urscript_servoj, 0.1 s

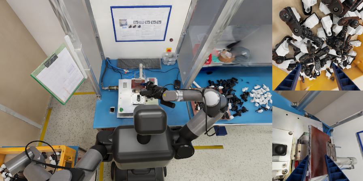R joints 29 -148 -37 -135 9 17 -15, 426 -27 243, 58 63 -51, 67 -2 74, 34. L joints -67 171 -102 -109 -81 -63 63, -126 666 215, -21 37 -91, -93 22 30, 62. Camera -161 46 1213, 50 -3 -87, -5 -100 0
servoj([0.5084, -2.5829, -0.6524, -2.3560, 0.1604, 0.2942, -0.2600]) # right
rq_move(168) # right
servoj([-1.1633, 2.9863, -1.7814, -1.8939, -1.4140, -1.1045, 1.0930]) # left
rq_move(98) # left

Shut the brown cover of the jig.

servoj([0.5724, -2.5870, -0.6770, -2.3544, 0.1919, 0.3268, -0.2624]) # right
rq_move(166) # right
servoj([-1.1620, 2.9860, -1.7817, -1.8939, -1.4130, -1.1031, 1.0933]) # left
rq_move(96) # left
